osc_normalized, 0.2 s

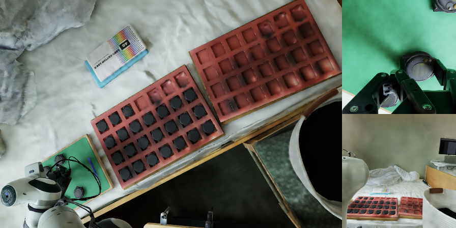R 715 -269 34, 6 -3 -100, 42 91 0, 46. Camera -6 -457 1137, 20 -8 -98, -98 -2 -20

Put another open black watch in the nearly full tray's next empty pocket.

[-0.014, -0.010, 0.117, 0.000, 0.000, 0.000, 0.88]
